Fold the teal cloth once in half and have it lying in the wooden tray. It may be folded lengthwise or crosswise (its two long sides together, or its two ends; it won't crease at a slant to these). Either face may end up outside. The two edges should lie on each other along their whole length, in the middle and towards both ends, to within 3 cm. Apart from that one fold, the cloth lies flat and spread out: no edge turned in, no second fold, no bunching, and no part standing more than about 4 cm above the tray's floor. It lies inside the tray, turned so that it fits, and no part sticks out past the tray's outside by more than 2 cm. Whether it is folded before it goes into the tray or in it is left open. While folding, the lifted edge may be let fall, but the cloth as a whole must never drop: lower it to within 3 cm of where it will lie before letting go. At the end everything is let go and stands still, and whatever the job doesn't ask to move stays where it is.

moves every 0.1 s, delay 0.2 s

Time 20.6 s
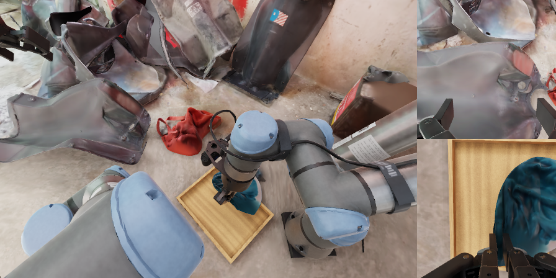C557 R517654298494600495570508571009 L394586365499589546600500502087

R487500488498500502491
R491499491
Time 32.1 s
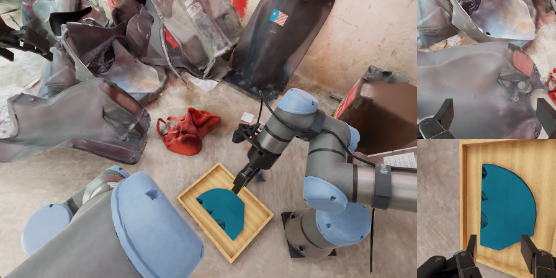C557 R526656306465588468562547563050 L394586365499589546600500502087

R499484500504500496500
R499483501504500496500
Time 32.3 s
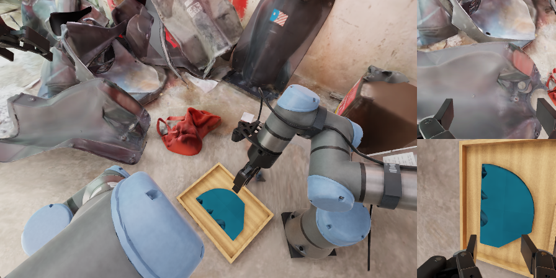C557 R527653306469590471564543564050 L394586365499589546600500502087

R499483501504500496500
R500483501504500496500
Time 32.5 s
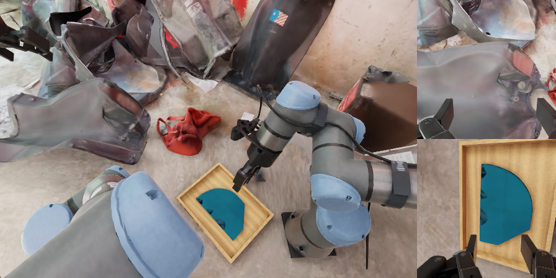C557 R526650306471592473565539565050 L394586365499589546600500502087

R500483500504500496500
R500484500504500497500
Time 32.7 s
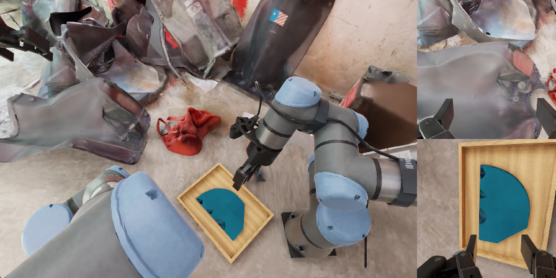C557 R526648306473593475566537566050 L394586365499589546600500502087

R499490500
R499496500
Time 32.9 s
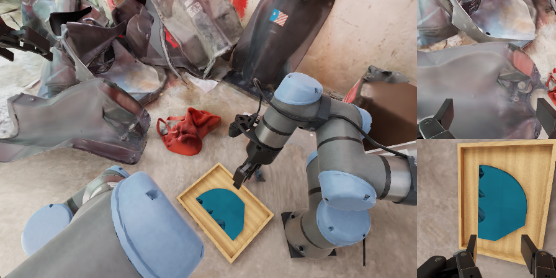C557 R527645306476594477567533567050 L394586365499589546600500502087

hold
hold
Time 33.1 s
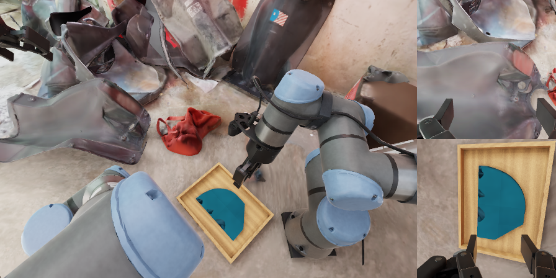C557 R527643306477595479567531567050 L394586365499589546600500502087

hold
hold
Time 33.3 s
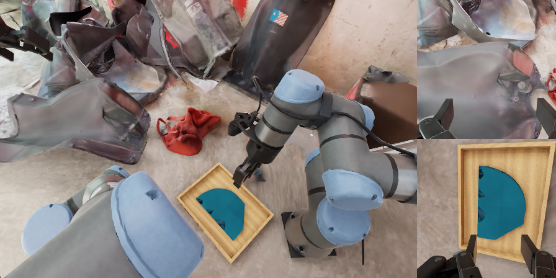C557 R526643306477595479567531567050 L394586365499589546600500502087

hold
hold
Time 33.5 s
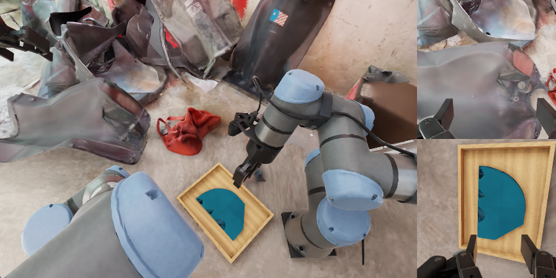C557 R526643306477595479567531567050 L394586365499589546600500502087

hold
hold
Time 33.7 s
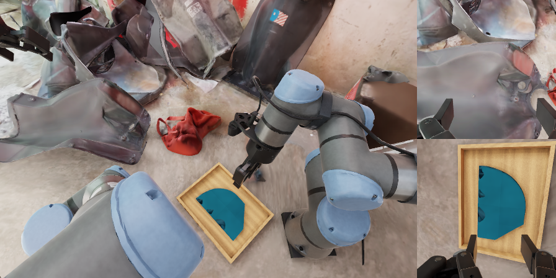C557 R526643306477595479567531567050 L394586365499589546600500502087

hold
hold
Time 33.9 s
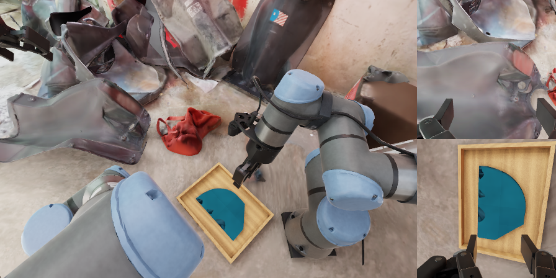C557 R526643306477595479567531567050 L394586365499589546600500502087

hold
hold
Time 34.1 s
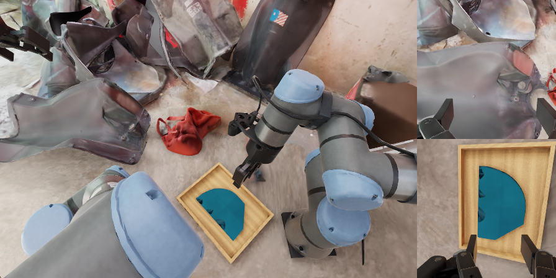C557 R526643306477595479567531567050 L394586365499589546600500502087

done
